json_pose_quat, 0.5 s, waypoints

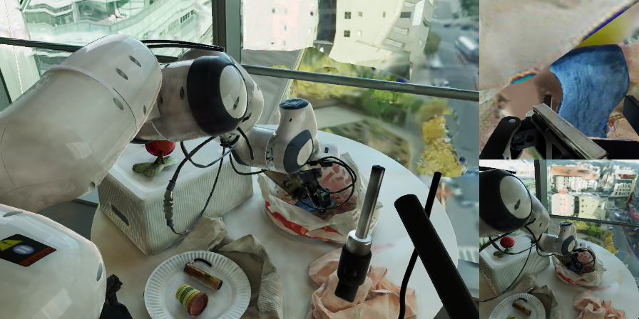R 784 -37 20, 22 -14 -96, 52 85 -1, 75. Camera -61 -297 714, 73 43 -53, 51 -86 0
{"arm": {"position": [0.784, -0.037, 0.020], "rotation": [0.128, 0.269, 0.954, -0.039], "gripper": 0.075}}

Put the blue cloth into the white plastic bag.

{"arm": {"position": [0.791, -0.033, 0.023], "rotation": [0.131, 0.269, 0.953, -0.037], "gripper": 0.080}}
